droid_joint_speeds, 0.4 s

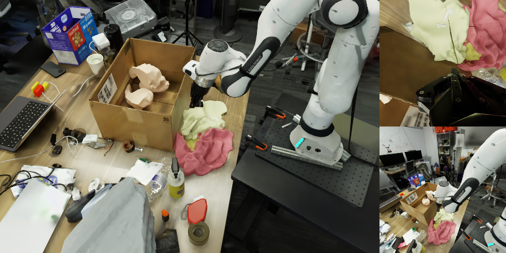R joints 16 4 6 -147 -10 166 -15, 471 207 200, 25 9 -97, -71 70 -12, 1. Camera -11 924 1141, 35 -51 -78, -82 -57 0

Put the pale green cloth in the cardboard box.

[-0.04, 0.01, 0.04, 0.00, 0.00, 0.01, 0.00, 1.00]
